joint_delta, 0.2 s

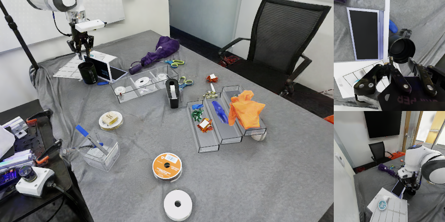R joints 19 20 13 -119 -3 131 -78, 461 296 147, -14 -3 -99, -93 -33 15, 44. Camera 284 -741 613, 39 62 -68, 82 -58 -5

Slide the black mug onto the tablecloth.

R503400498309483670518501
